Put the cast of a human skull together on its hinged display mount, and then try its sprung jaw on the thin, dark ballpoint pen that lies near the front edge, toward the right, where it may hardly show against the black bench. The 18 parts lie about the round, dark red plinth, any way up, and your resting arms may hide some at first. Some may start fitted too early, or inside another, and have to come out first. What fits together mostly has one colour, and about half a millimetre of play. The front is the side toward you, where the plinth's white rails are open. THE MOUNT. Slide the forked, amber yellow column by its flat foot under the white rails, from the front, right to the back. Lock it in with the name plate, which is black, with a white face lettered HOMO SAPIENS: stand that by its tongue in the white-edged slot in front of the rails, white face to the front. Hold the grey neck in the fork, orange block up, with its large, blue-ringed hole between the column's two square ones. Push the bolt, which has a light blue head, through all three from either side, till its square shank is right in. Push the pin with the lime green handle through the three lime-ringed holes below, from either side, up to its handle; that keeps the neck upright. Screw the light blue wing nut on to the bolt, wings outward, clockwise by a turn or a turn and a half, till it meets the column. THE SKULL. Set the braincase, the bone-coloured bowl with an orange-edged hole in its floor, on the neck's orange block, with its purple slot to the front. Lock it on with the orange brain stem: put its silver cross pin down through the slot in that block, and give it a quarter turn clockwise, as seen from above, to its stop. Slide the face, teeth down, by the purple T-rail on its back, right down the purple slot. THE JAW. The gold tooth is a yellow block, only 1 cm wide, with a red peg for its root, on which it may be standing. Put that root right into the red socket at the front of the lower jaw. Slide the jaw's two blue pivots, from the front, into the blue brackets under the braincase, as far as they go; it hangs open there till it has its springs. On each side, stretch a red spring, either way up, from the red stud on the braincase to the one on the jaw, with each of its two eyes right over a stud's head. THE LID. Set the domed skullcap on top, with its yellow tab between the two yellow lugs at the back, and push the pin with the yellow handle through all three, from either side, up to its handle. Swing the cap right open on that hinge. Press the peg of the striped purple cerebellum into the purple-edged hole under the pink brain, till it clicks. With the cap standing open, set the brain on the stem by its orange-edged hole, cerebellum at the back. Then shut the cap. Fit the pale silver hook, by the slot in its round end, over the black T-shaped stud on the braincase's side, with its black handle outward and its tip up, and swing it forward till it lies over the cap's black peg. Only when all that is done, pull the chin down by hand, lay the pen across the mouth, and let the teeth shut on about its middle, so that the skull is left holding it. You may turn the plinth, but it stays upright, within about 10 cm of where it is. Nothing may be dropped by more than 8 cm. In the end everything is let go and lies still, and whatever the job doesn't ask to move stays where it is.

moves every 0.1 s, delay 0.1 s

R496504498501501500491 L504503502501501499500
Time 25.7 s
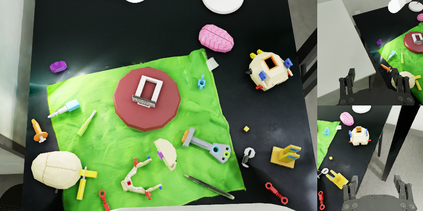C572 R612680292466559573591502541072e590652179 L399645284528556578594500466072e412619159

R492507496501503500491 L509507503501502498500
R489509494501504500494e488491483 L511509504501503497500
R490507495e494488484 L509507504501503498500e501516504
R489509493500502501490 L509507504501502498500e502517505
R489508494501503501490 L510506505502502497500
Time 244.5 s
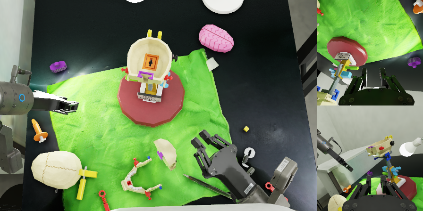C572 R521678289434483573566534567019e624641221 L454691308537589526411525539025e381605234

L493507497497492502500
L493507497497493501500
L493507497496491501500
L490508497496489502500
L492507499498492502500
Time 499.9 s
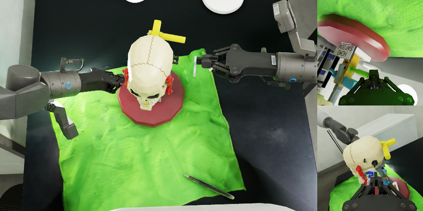C572 R522671326401509509512537592006e621622262 L482709331568564535432538562000e395615261

R496494505497503504495
R497494504498503503495
R497495503498502503495
R496496501
R495497501
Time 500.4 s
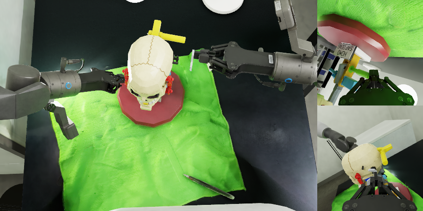C572 R521669328401503514514542589006e621624262 L482709331568564535432538562000e395615261

R495496502500500501495
R495496502
R496496502500501502495
R496496502
R496497501
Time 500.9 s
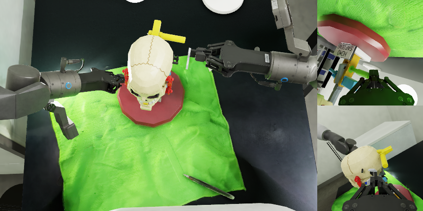C572 R519668329401502515514543589006e620624263 L482709331568564535432538562000e395615261

R495496501499500501495
R495496502
R495496502500501501495
R495496502
R496496501500500502495
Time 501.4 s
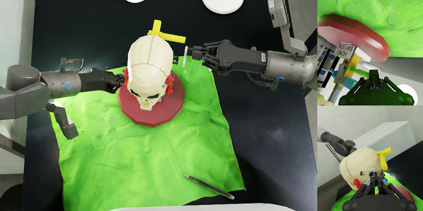C572 R517668330401502516515545588006e620625263 L482709331568564535432538562000e395615261

R496496501
R498497501
R499497501
R500497501
R500497501
R500497501
R500498500
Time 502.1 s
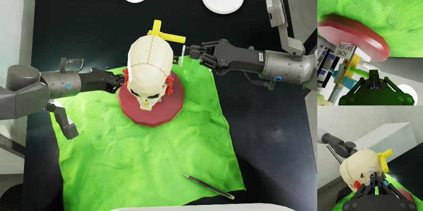C572 R516668330401500516514545588006e619625264 L482709331568564535432538562000e395615261

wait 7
R501500501499501500495
R502500502498501499495
R501501502
R499500501
R498501500
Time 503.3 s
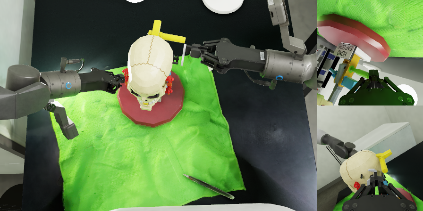C572 R517667330401501517515546587006e620625263 L482709331568564535432538562000e395615261

R497501500
R497501500
R497500500
R497500500
R496500500
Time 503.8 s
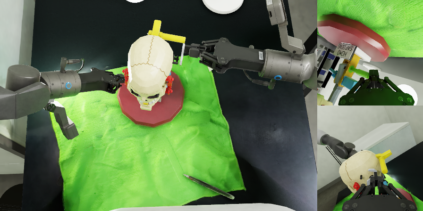C572 R516667331401501517516546587006e619625264 L482709331568564535432538562000e395615261

R495500500
R495500501
R495501501
R496501501
R496501500
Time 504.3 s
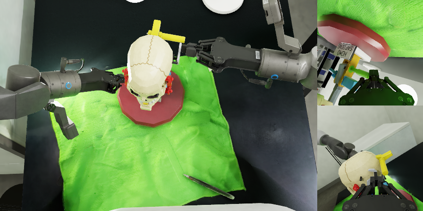C572 R514667331401501517515546587006e619625264 L482709331568564535431538562000e395615261

R496501500
R495500500
R495500500
R497500500
R498500500
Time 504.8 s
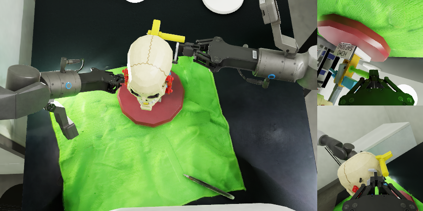C572 R513667331401501517516546587006e618626265 L482709331568564535431538562000e395615261

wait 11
R500499499508499499495
R499498498516498498495
R499498498519499498495
R499498497518499498495
R500498496517500498495 L495500498500501501500
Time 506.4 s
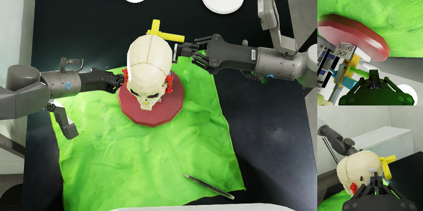C572 R512667330401501515515525596006e618626265 L482709331568564535431538562000e395615261

R501498497517500498495 L490500497501502501500
R501499497511500498495 L489501498
R501500498508500499495 L491503494501502502520
R501500498509500499495e502504495 L493504490502504504520
R501500498510500499495e502504494 L495504488503505504516
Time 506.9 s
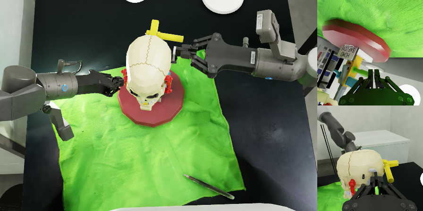C572 R512666329401501515515501599006e618625265 L481709328569564533435537566010e394614260

R502499498508501499495 L495503491502503503500
R501500498509501499495 L496503490502503502500
R501500497510500499495 L497503489502505503500
R501500497510500499495 L498504488502506503500
R501500498508500499495 L497503492502504503500
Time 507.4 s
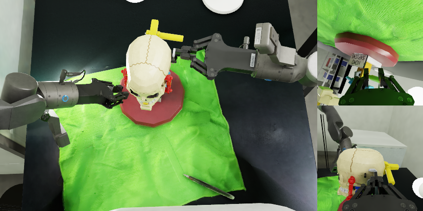C572 R511666328401501515515483597006e619626263 L482709321570566528441532574019e393613259

R501500498508500499495 L499503492501504503500
R501500497510500499495 L501503491502505503500
R502500497511501499495 L502504490502506503500e499502498
R502500498508501500495 L500503493501504503500
R501500498508500500495 L501502493501504502500
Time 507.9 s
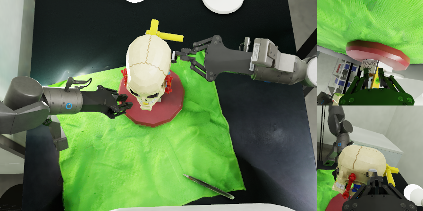C572 R511666327401502515514467593006e619626263 L484710316571567523447528580019e393613259

R501501498510500499495 L502503492502506503500
R501501498511500499495 L503503490502506503500
R501500498508500499495 L501503493501504502500
R501500498507501499495e502506494 L501504493501504503500
R501501498510501499495e502507493 L502504492502506503500
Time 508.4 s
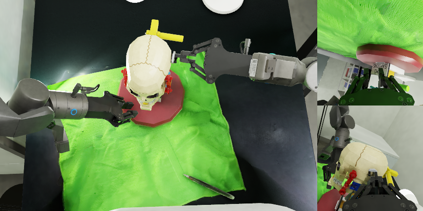C572 R511666326401501515512450586006e620627262 L488710310571569516456525586019e393613260

R501501498511500500495 L503503490502507503500
R501500498507500500495 L500503494502504502500
R501501498507501499495 L501503494502504502500
R501501497510500499495 L502504492502505503500
R501501497511500499495 L504503490502506503500
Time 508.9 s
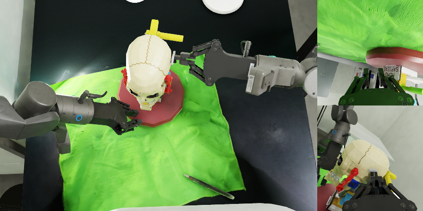C572 R511666325401501516511436576006e620629260 L491711305571570511465522591019e394612261

R501501499508500499495 L502503493502505502500
L502503494502505502500
L503504492502505503500e501503500
L504503491502506503500e501504500
L503502494502504502500
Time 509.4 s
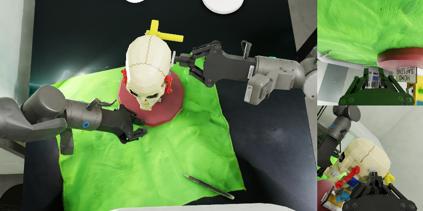C572 R511666325401501515510429570006e620629260 L494711300569572505474518595019e396612263

R501500500499501500514 L503503495502504502500
R501500500499501500510 L504504493502506503500
R501500499500500500508 L505504491502507503500
L502503494502504502500
R505501499 L502503495502504503500
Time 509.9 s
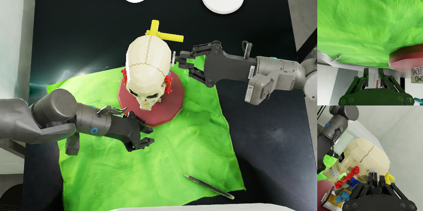C572 R511666325401501516511429570015e620629259 L499712294568573499485515598019e398613265

R510501499 L504504494503506504500
R512501499 L506503493503507503500
R509501499e503502493 L503503495502505502500
R508504497497501500517e503503492 L503503495502505503500
R508507495494502501517 L505503494503507504500
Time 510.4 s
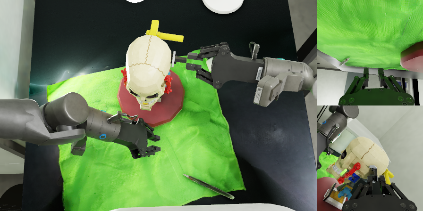C572 R515666324401501516511430570017e622629257 L502712289565576494496512599019e401613268

R508509493493501500511 L507503493503508504500
R506508494494501500500 L503503496502505503500
R502509494493501501500 L503503496503505503500
R499512492491501501500 L505503495503507504500
R497515490490500501500 L507502494503508503500
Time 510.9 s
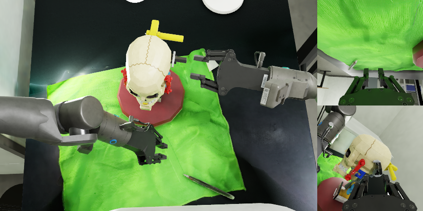C572 R518670322402501519514438577030e623629255 L507713285560579489508508599019e405612272

R497511492492500501500 L504502497503505503500
R496511493492500500500 L504503496503505503500
R495512492490500500500 L506502495504507503500
R493513490490499501500 L507502495504507504500
R494511491492499501500e497509498 L505502497503505503500
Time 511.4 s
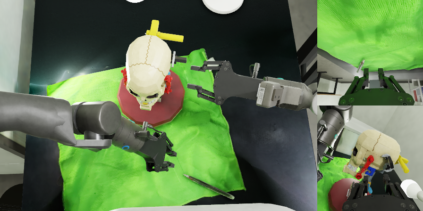C572 R517676319402502519516452586030e623630254 L511713280555582485521504598019e411611277

R495511493492499501500e497509497 L506502497503506503500
R495511494491500501500 L506503496503507503500
R495513493491500501500 L508502495503507503500
R496511493492499501500 L504503498503505503500e516490511
R495511493492499500500 L505502498504506503500e518489511
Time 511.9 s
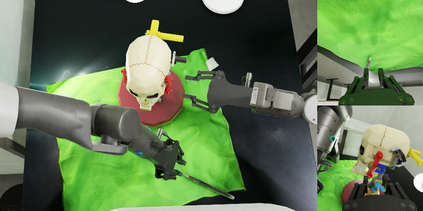C572 R514681315402503518516466592030e621634254 L516713275550585481533502594019e418611281

R495512493491500500500 L506502498504507503500
R494512491491500501500 L507502497504506503500
R495511492492499501500 L505502498503505503500
R495510493493499501500 L502501502503503502500
R496510494493500500500 L499501505
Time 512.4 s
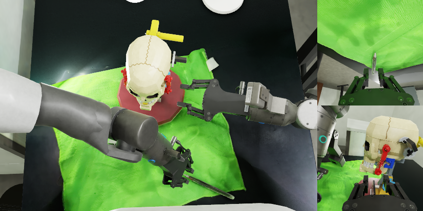C572 R512686313402503518517479596030e619636254 L520713271544587479543500590019e425608285

R496509493494500500500 L498501507
R496507494495499501500 L498502506e503494502
R496507494495499501500 L498502507e503493502
R497507496495500500500 L498502505
R497505496496499500500 L499501503
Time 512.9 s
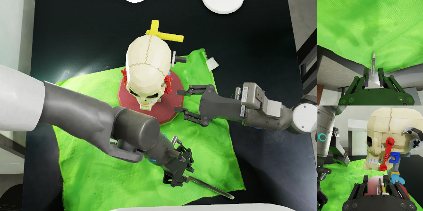C572 R511690311402504517517489598030e618637255 L520713272543588480544499590019e427606286

R496504496497499500500
R496504497497499500500
R497504497
R497504497498500501500
R497504496497500501500
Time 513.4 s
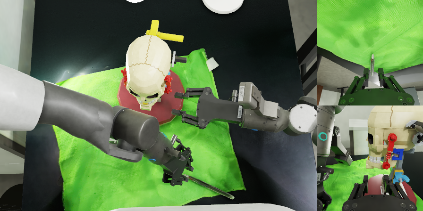C572 R510691310401504516516493598030e617638255 L519714273543588481543498590019e427606286

R496503496
R497503497498499500500
R497504497498499500500
R497504497497499501500
R496503497
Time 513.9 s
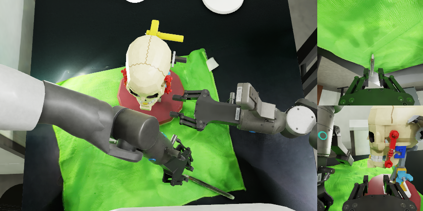C572 R508693309401503516516497599030e616639255 L519714273543588481543498590019e427606286

R497504497498499500500
R497504497498499500500
R497503497498499500500e498506497
R498502497e499505496
hold
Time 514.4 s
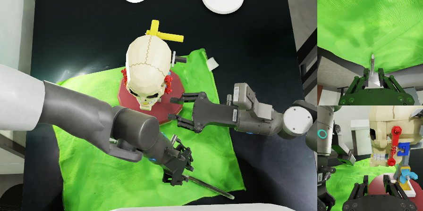C572 R507694308401504515515500599030e615641255 L519714273543588481543498590019e427606286

hold
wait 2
R493501500 L503504499
R488501500 L505508498
R486500501 L506510497
R488500501 L505510497
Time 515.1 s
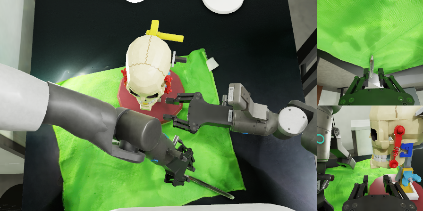C572 R504695308401503514514501599030e614642256 L521715272543588481543498590019e428607286

R492500501 L503506498
R493500501 L503506498
R492500502 L503507498
R493500501 L503507498
R494500501 L503506498
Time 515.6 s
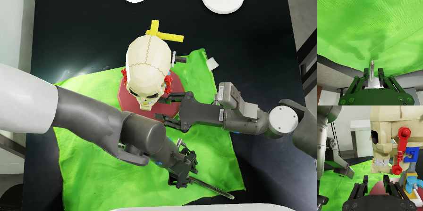C572 R500695308401503514514501599030e612644257 L522719272543588481543498590019e431610287

R494500501 L503507498
R493500501 L503507498
R494500501 L501504498
R494500501
R495500501
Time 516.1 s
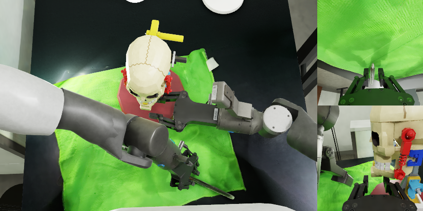C572 R497695309401503514514501599030e610645258 L524721271543588481543498590019e432612287

R495500501
R496500501
R496500501
R496500501
R496500501
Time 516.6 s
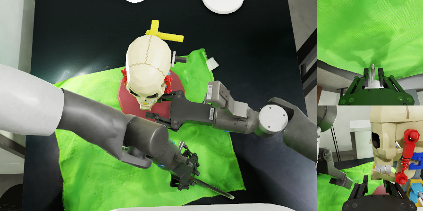C572 R495695309401503514514501599030e609646258 L524721271543588481543498590019e432612287

R496500501
R497500501
R497500501 L500500500499499500496
R497500501
R496500501
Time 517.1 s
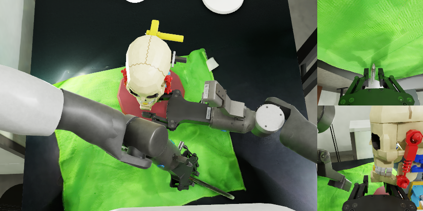C572 R493695309401503514514501599030e608646259 L523721271543588481543499590018e432612287

R496500501
R496500501
R497500501
R499500501500500499494
R500500500500500499494
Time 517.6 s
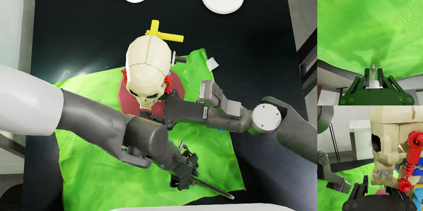C572 R492695310401504514514501599030e607647259 L524721271543588481543499590016e432613287

R500499500500500500495e500503496
Re500503496
hold
hold
R500500501500500500475 L500500500500500500484
